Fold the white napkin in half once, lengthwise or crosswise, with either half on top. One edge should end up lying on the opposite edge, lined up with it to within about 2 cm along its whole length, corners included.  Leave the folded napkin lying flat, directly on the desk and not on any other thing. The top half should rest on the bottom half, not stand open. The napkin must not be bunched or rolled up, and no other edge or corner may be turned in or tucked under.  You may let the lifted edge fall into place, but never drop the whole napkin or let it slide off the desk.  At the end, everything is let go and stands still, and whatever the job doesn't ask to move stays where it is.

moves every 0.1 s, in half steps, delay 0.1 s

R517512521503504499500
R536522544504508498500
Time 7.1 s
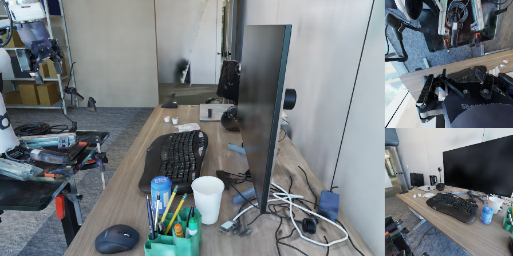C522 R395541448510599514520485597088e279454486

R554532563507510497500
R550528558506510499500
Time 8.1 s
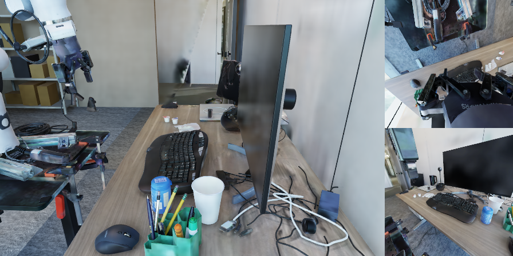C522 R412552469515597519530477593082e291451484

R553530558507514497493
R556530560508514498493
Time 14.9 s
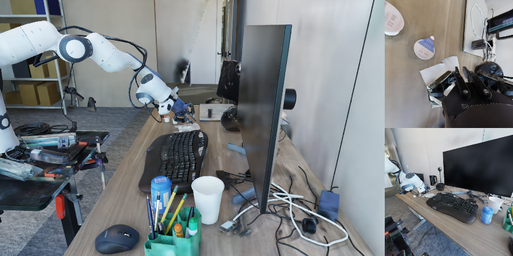C522 R504621583563571531573432507020e375523532

hold
hold
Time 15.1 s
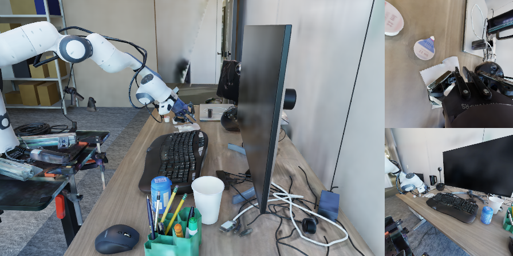C522 R504621583563571531573432508020e375523532

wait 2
R513502495495500511500
R517500492493500514500
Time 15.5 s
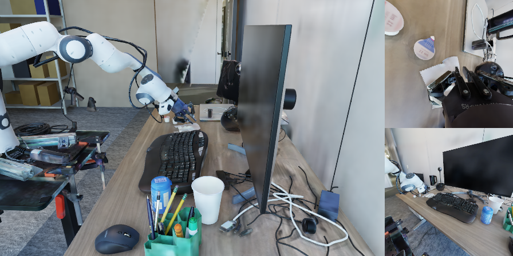C522 R504621583562572531574433508020e375523532

R532500488488502521500
R526502494490504518500
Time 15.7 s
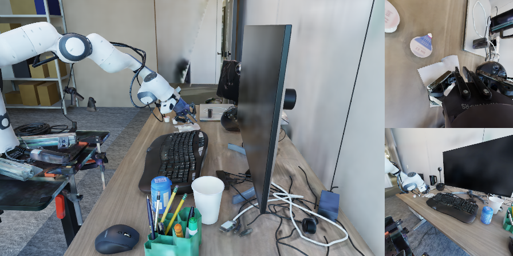C522 R506621582558576529577437510020e373524534

R528514495493504514500
R528524495495504511500
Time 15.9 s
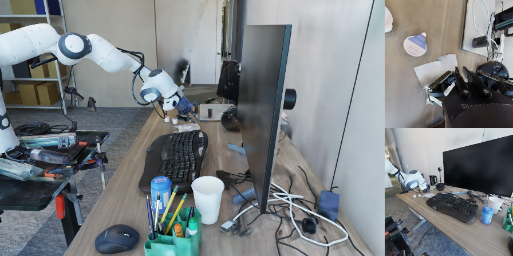C522 R508620582555579527580441511020e373526535

R529528496496502509500
R529526496495502507500
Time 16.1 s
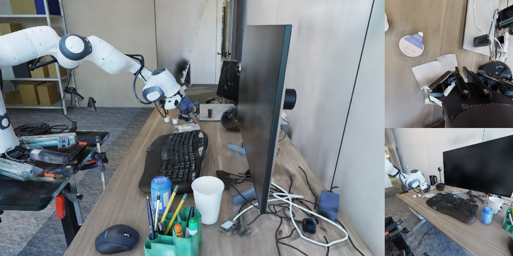C522 R509622581552581525582444511020e373529535

R526518498
R523516501
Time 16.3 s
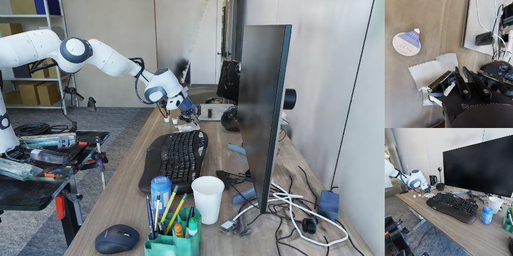C522 R510623581551583523583445512020e374532534

R522518500
R517522497
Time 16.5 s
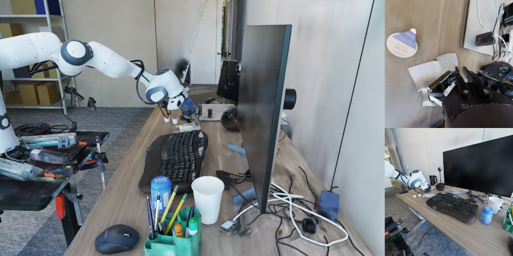C522 R511624582552582523582445512020e374535533

R512526493
R507526490
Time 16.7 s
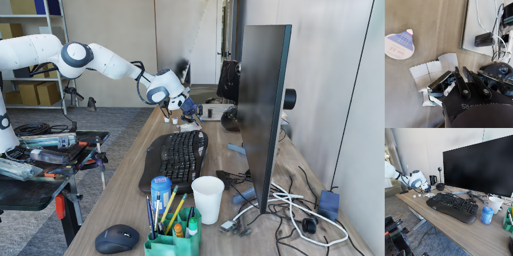C522 R512624583552582523582444512020e374537533

R503526488
R502526487
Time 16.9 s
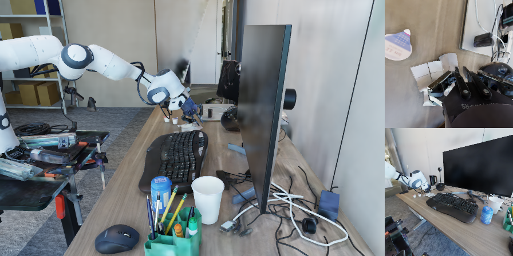C522 R513624583553582524582444512020e375537532

R500526486
R498526484
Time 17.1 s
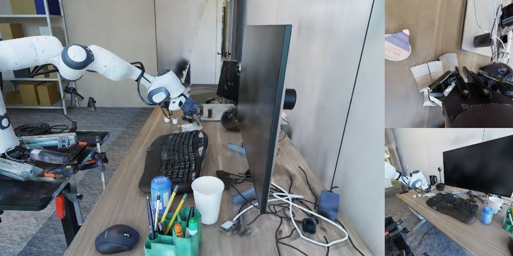C522 R513624583553581524582443512020e375538532

R498526484
R497524483
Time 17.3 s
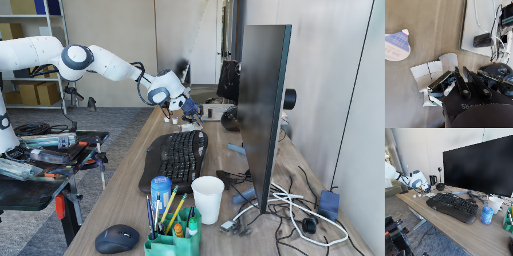C522 R513624583553581524582443512020e375538532

R496524485
R496524485
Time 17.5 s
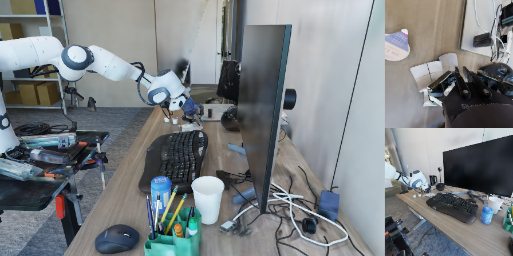C522 R513624583553581524582443512020e375538532

R496524485
R496524485
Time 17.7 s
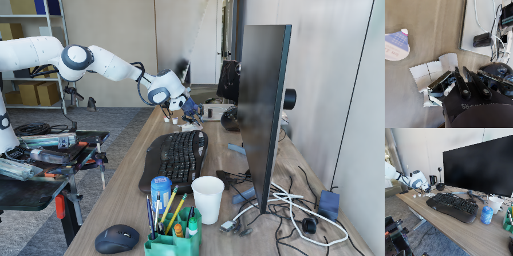C522 R513624583553581524582444512020e375538532

R496524485
R496524485
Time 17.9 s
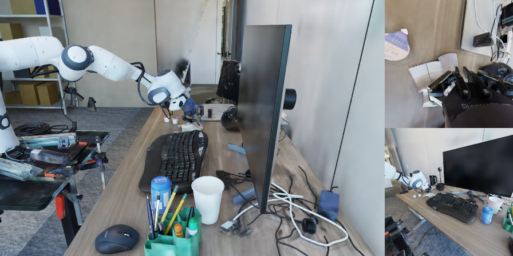C522 R514624583553582524582444512020e375539531

R495524487
R495524487
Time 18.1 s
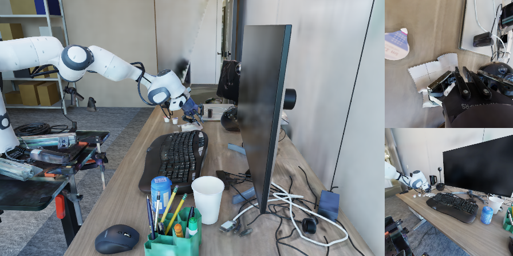C522 R514624583553582524582444512020e375539531

R495524487
R493524488
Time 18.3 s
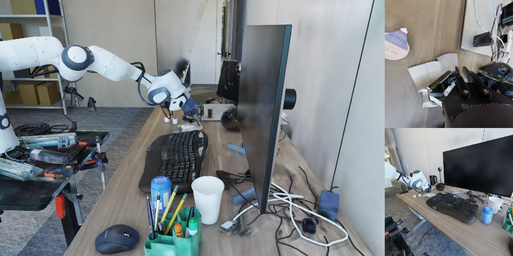C522 R514624583552582524582444512020e375539531

R493524488
R493524488499502504479
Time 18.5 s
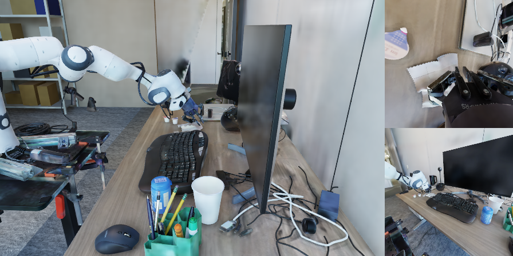C522 R514624583552582524582444512020e375539531

R493524488499502504479
R493524488499500504482
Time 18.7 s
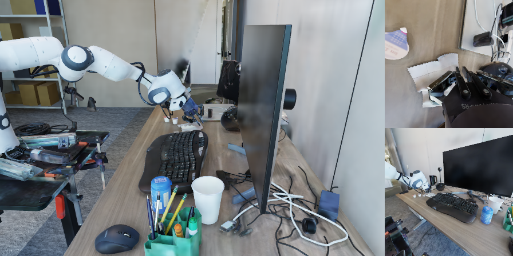C522 R513625583552582524582444511009e375539531

R495518489501500503491
R495518489501500503491
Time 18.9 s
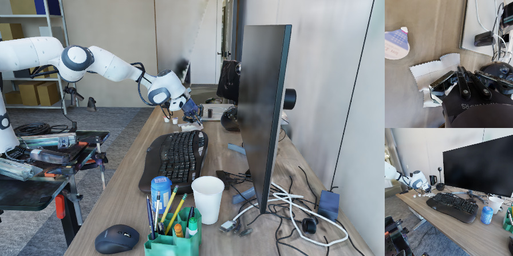C522 R513625583552582524582444512009e375539531

R495518489501500503491
R495518489
R495518489
R495518489
R495518489
R495518489
R495518489
R495518489
R495518489
R495518489
R495518489
R495518489
R495518489
R495518489
R495518489
R495518489
R495518489
R495518489
R489482488
R485448487
R479414485
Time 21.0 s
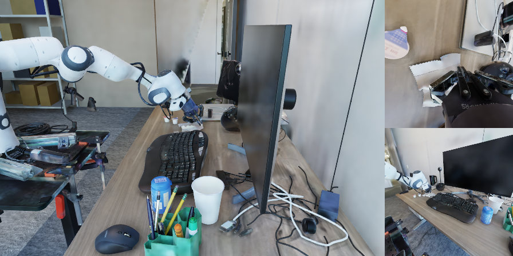C522 R513624582552582524583445511009e375538531

R475380488
R471354497
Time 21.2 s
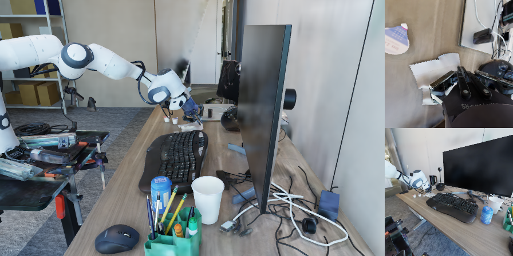C522 R514620580552582523583445511008e375533532

R464342500
R461344497
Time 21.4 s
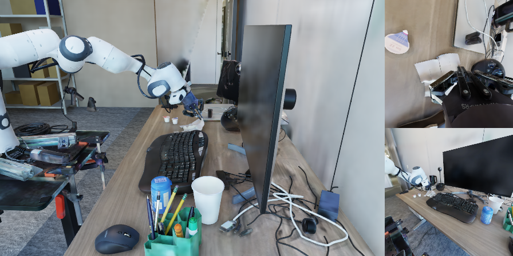C522 R514610581553582524582444511008e374525534

R457352492
R460392487
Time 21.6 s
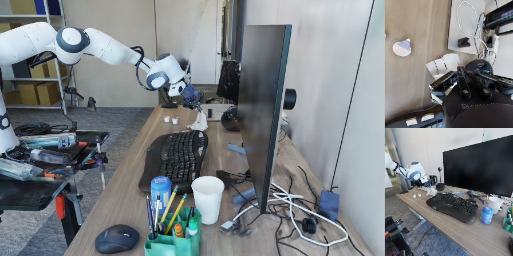C522 R513599581553582524582444510008e371516535

R463430487
R470462487
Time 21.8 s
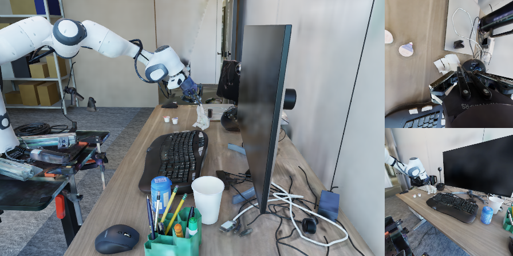C522 R512595581552582524583445510008e370513535

R475476488
R480478491
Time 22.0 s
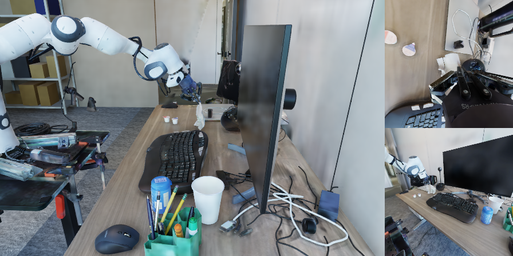C522 R511595580551583524583445510008e370511535

R483474496
R487470498
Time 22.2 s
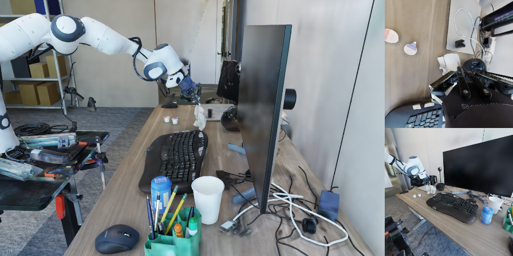C522 R510595580551583524583446511008e369510535

R489476495
R494488491
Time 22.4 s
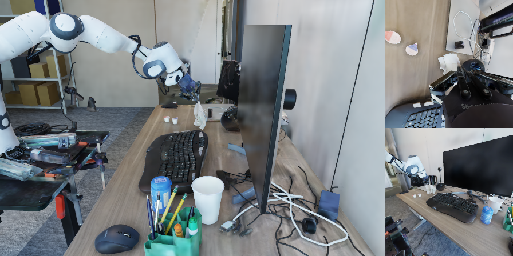C522 R509592581551582525583445512008e368507535

R497500491
R500508493
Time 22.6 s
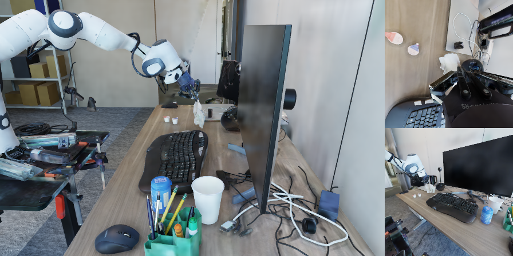C522 R508591580551583524583446512008e368506535

R503508499
R505506503
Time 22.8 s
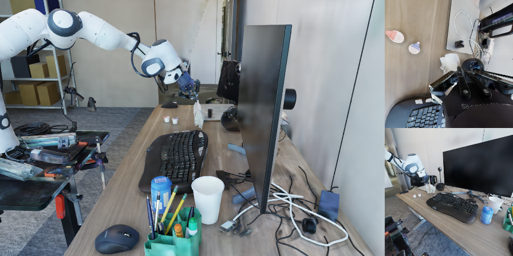C522 R508592579550583524584446512008e368505535

R507502507
R508500506
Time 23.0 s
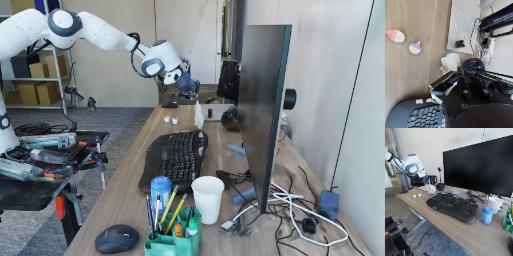C522 R508592579550583524583446512008e368505535

R507502505
R507502505
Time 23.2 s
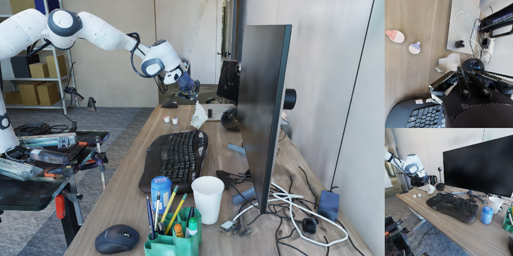C522 R508591579551583524583446512008e368505535

R507502505
R507504505
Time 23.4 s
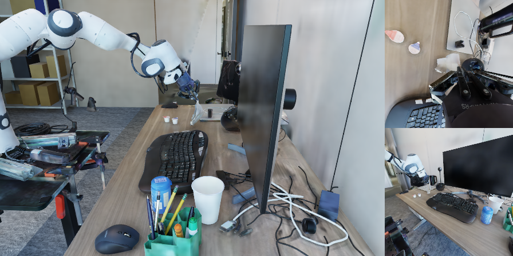C522 R508591579551583524583446512008e368505535

R507502505
R505502503
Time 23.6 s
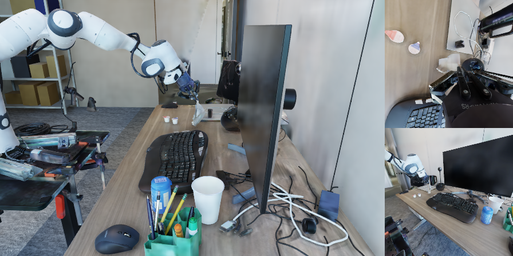C522 R508592579551583524583446512008e368506535

R506500502
R504500501
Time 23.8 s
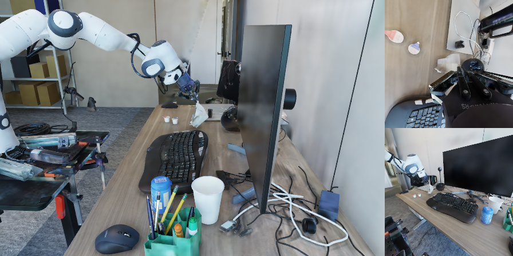C522 R508592580551583524583445512008e368506536

R504500501
R504500498
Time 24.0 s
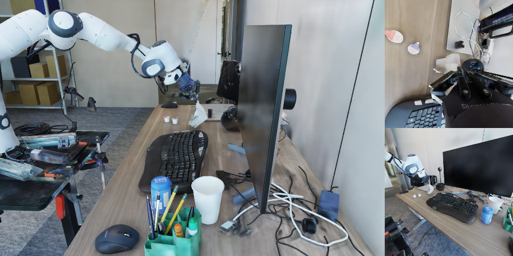C522 R508592580551583524583445512008e368506536

hold
hold
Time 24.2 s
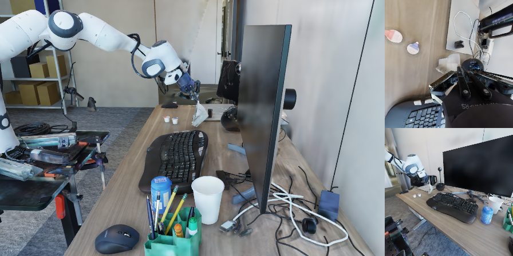C522 R509592580551582524583445512008e368507535

hold
hold
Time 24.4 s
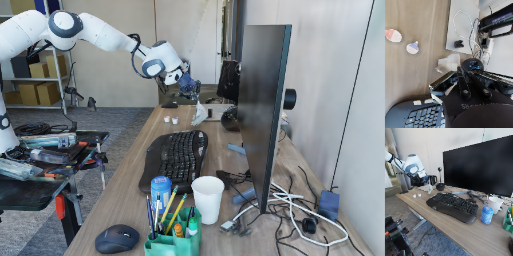C522 R509592579551582524583445512008e368507535

hold
hold
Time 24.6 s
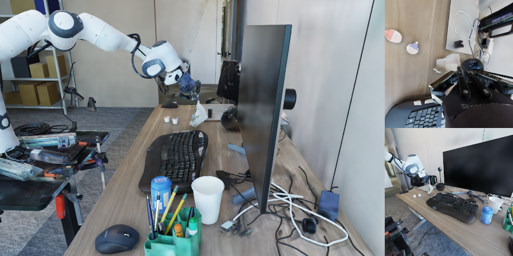C522 R509592580551582524583445512008e368507535

hold
hold
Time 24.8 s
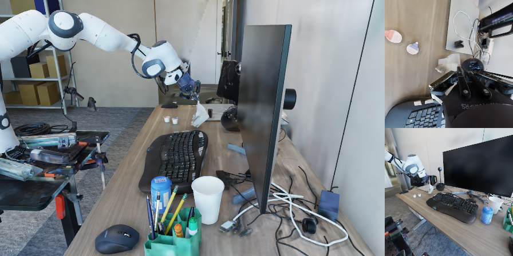C522 R509592580551582524583445511008e368507535

hold
hold
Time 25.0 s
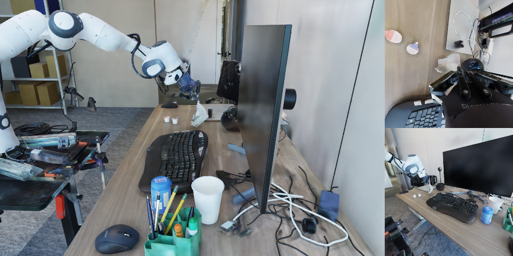C522 R509592580551582524583445511008e368507535

hold
hold
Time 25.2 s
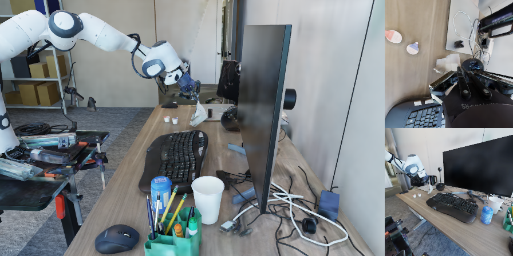C522 R509592580551582524583445511008e368507535

R478508493
R457518485
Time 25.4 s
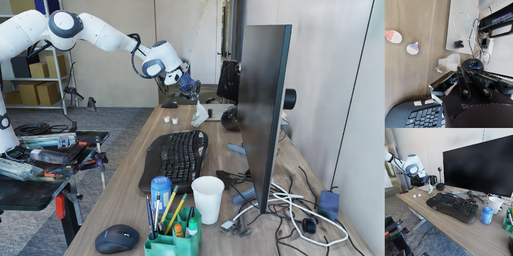C522 R509592580551582524583445511008e368507535

R440528478
R424532473
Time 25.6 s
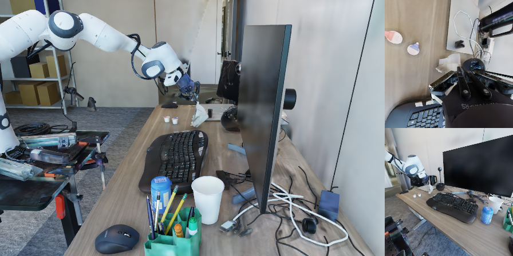C522 R507595579552582525583445510008e368506536

R415534471
R413536472
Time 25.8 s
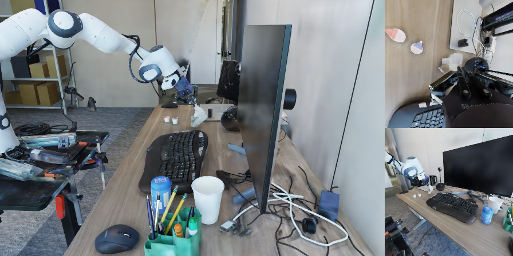C522 R503598578552582525583445509008e367504536

R416540474
R420544472
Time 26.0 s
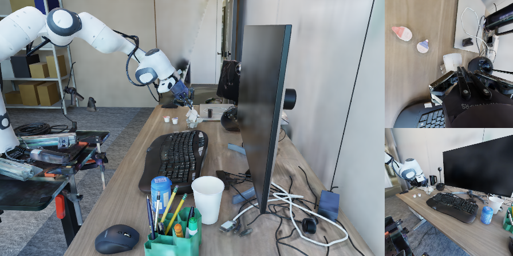C522 R499602576552582525583445509008e366503536

R438552477
R456558480
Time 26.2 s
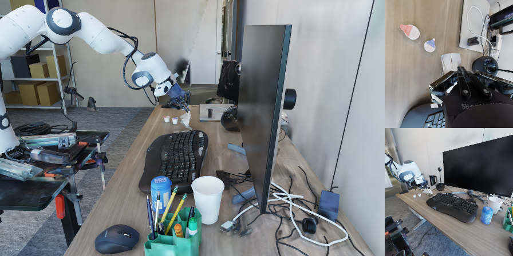C522 R495607576552582524583445509008e366502536

R490550490
R520544499
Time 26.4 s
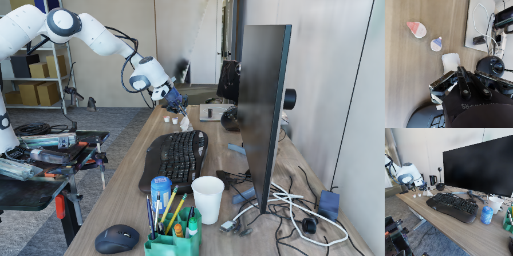C522 R492611575550583525584446509008e366503535

R542538507
R550536515
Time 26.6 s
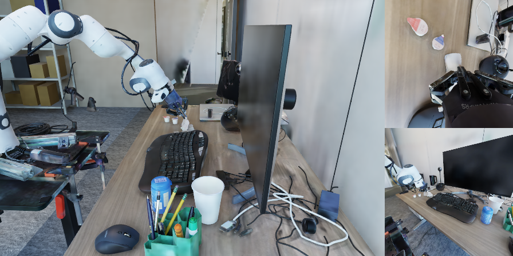C522 R494613575551583525584446509008e368505535

R549536517
R538526511
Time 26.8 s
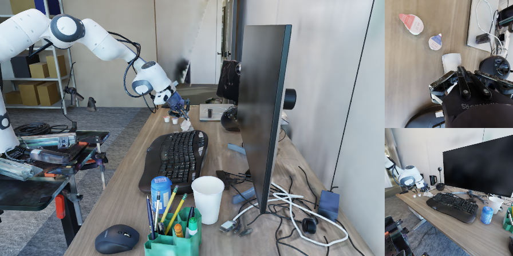C522 R497616576551582525583446509008e369509535

R532524510
R526520508
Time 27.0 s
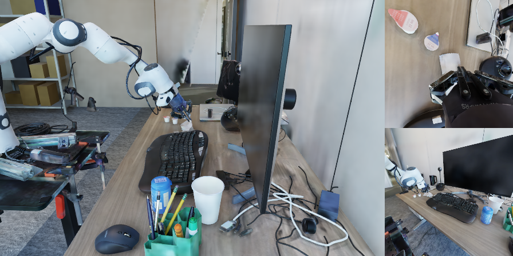C522 R499618577551582525583445509008e370513536

R524518507
R523518506
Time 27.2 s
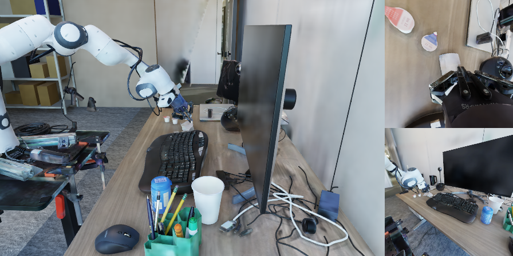C522 R501619577551582525583445509008e371515536

R521518505
R519518504
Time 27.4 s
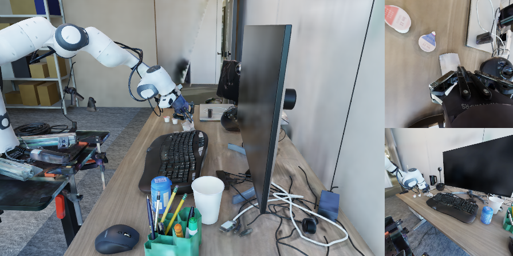C522 R502620578551582525583445509008e371517536

R519518504
R516514501
